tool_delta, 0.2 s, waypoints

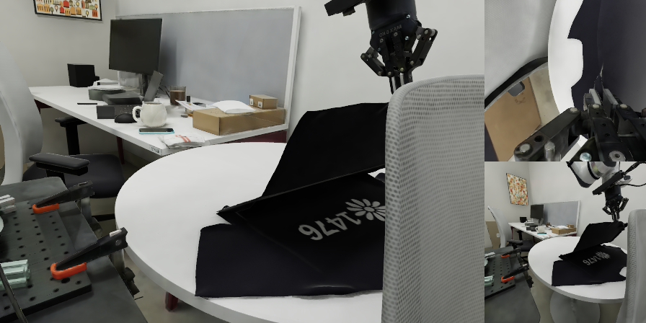R 281 50 564, 21 93 -30, -54 37 76, 9. Camera 345, 2 33 94, 100 -6 0

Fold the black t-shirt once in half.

R503486535507500499491
